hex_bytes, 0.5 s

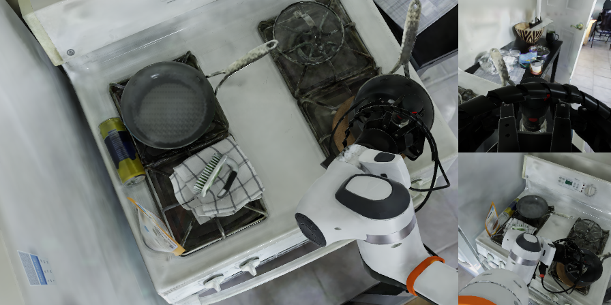R 340 901 335, 63 29 72, 76 -3 -65, 41. Camera 1108, 0 96 26, 100 0 0

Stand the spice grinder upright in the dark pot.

61C7FF88280A7FA7F8FEC
